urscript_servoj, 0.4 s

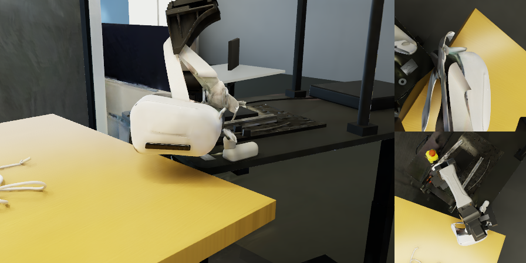R joints -8 99 108 -82 -8 -79, 356 -71 261, 31 10 -94, 91 -33 27, 34. Camera 1223 -171 347, -95 15 -29, 16 99 0
servoj([-0.1481, 1.7326, 1.8930, -1.4240, -0.1479, -1.3760])
rq_move(139)

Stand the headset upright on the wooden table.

servoj([-0.2755, 1.8076, 1.8679, -1.2499, -0.2249, -1.5253])
rq_move(255)
